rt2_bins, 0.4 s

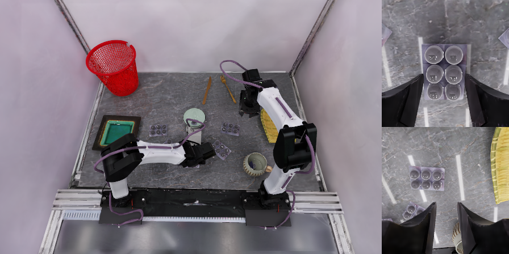R 361 -239 142, 36 -5 -93, -14 -99 0, 33. L 195 8 22, 57 1 -82, -1 -100 -2, 62. Camera -170 -23 956, 49 4 -87, 2 -100 -4

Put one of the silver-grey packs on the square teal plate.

0 128 128 128 128 128 128 158 128 128 129 127 128 128 69
